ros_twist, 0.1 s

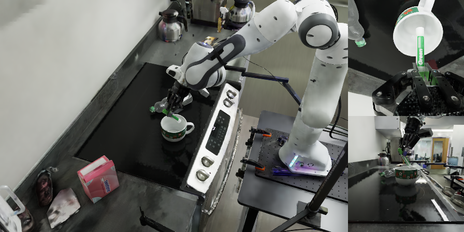R 574 93 166, 33 28 -90, -65 76 0, 17. Camera 207 980 1084, 26 -67 -70, -93 -36 0

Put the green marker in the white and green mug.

twist: {linear: {x: 0.000, y: 0.001, z: -0.126}, angular: {x: 0.00, y: 0.00, z: 0.00}}
gripper: {position: 0.000}
